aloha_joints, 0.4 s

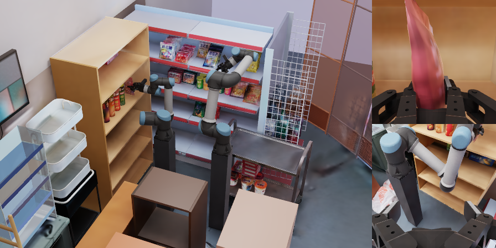R joints -186 -73 66 -42 -53 -145, 488 -31 9, -45 66 -60, 82 57 0, 85. L joints -164 36 -121 83 16 181, 326 743 -189, -1 100 1, 100 1 1, 27. Camera -2856 -1071 2003, 75 30 -59, 37 -93 0
[-2.858, 0.637, -2.111, 1.455, 0.277, 3.154, 0.32, -3.254, -1.274, 1.159, -0.739, -0.924, -2.536, 1.00]

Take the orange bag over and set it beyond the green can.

[-2.837, 0.694, -2.115, 1.410, 0.302, 3.149, 0.32, -3.254, -1.274, 1.159, -0.739, -0.924, -2.536, 1.00]
